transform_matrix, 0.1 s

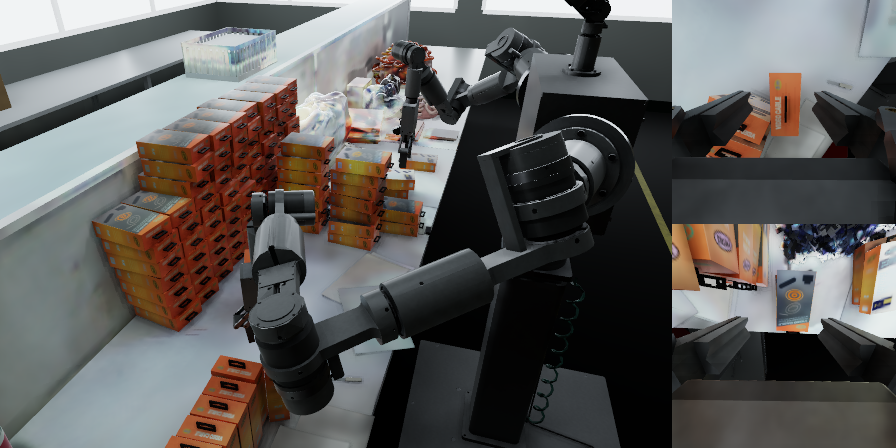R 333 -476 272, 2 1 -100, 0 -100 -1, 74. L 477 346 201, 8 -16 -98, -89 -45 0, 67. Camera 123 1049 942, 24 -82 -51, -96 -28 0
right matrix: 1.000 -0.003 0.024 0.333 -0.003 -1.000 0.015 -0.476 0.024 -0.015 -1.000 0.272; gripper: 0.074
left matrix: 0.440 -0.894 0.078 0.477 -0.880 -0.447 -0.159 0.346 0.177 0.002 -0.984 0.201; gripper: 0.067

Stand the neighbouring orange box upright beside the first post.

right matrix: 1.000 -0.003 0.023 0.333 -0.003 -1.000 0.014 -0.476 0.023 -0.014 -1.000 0.272
left matrix: 0.438 -0.895 0.080 0.476 -0.881 -0.445 -0.159 0.344 0.177 -0.001 -0.984 0.200; gripper: 0.068
